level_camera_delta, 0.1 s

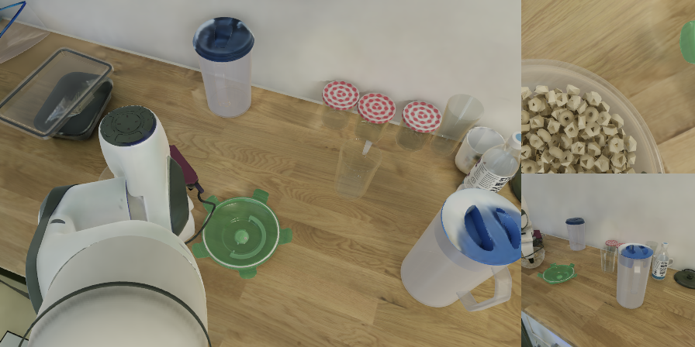R -205 732 381, -11 98 13, 62 18 -76, 5. Camera 806, 0 84 54, 100 0 0

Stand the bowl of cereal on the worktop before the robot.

R500498500500500500495
